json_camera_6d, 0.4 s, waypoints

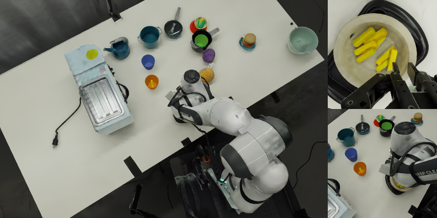R 121 -49 1358, 2 26 97, -70 -69 20, 22. Camera 1389, 0 -22 -98
{"arm": {"position": [0.121, -0.049, 1.358], "rotation": [-0.716, 0.677, -0.170, -0.698, -0.688, 0.199], "gripper": 0.022}}

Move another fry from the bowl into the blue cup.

{"arm": {"position": [0.132, -0.025, 1.393], "rotation": [-0.820, 0.557, -0.130, -0.572, -0.801, 0.178], "gripper": 0.022}}
